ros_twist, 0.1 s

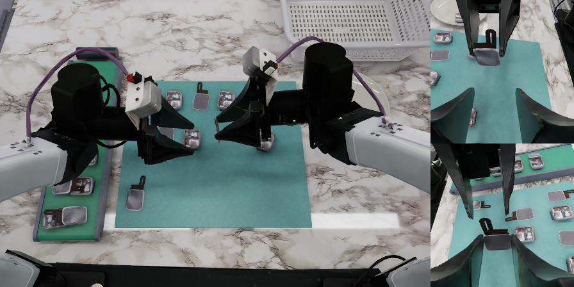R 282 -7 156, -1 99 -16, 99 -1 -16, 34. L 264 53 142, 6 -99 -14, -99 -8 12, 52. Camera 7 3 704, 40 0 -92, 2 -100 1

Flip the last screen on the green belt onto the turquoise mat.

right_twist: {linear: {x: 0.016, y: -0.019, z: -0.022}, angular: {x: -0.51, y: 0.50, z: -0.18}}
right_gripper: {position: 0.024}
left_twist: {linear: {x: -0.007, y: 0.048, z: -0.004}, angular: {x: 0.45, y: 0.43, z: 0.21}}
left_gripper: {position: 0.052}
